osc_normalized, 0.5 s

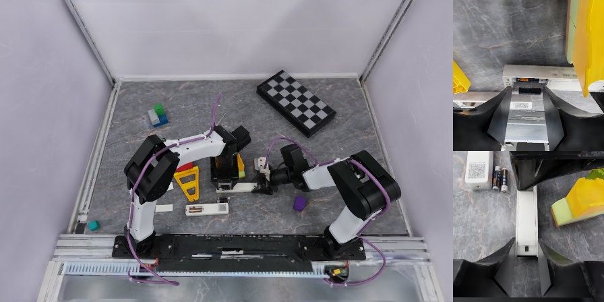R 213 -59 24, -2 90 -44, 100 2 0, 29. L 213 42 36, -2 2 -100, 5 -100 -2, 43. Camera -161 7 953, 49 3 -87, 1 -100 -3

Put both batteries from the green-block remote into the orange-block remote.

[0.000, 0.000, 0.000, 0.000, 0.000, 0.000, 0.58, -0.008, 0.008, -0.003, 0.017, 0.002, -0.015, -0.39]
